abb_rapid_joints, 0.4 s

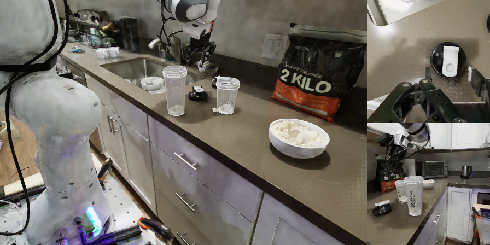R joints 18 3 -5 -122 31 139 108, 592 198 179, 21 40 -89, 90 -43 2, 53. Camera -46 -477 432, 56 66 -51, 76 -65 -1
MoveAbsJ [17.8,2.8,-4.7,-121.7,31.0,138.5,108.3], vmax, fine, tool0;
g_MoveTo 53.4;

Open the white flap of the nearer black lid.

MoveAbsJ [15.8,10.7,-3.6,-121.1,51.8,145.4,90.5], vmax, fine, tool0;
g_MoveTo 53.6;
